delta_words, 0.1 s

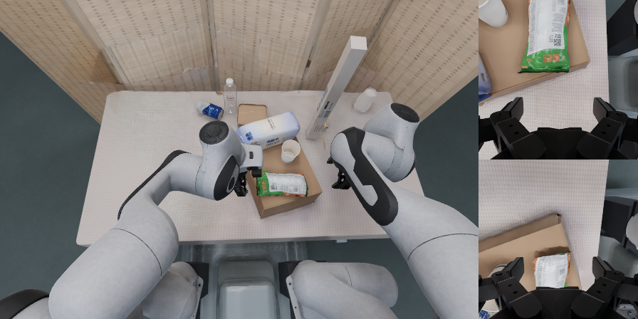R 311 803 293, -19 98 -10, 0 -10 -99, 85. L 13 811 280, 22 97 0, -1 0 -100, 85. Camera 1062, -1 92 40, 100 1 0

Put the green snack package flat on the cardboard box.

R right 5 down 4 near 3 tipright 1 open 1 L left 5 near 2 tipleft 1 open 1
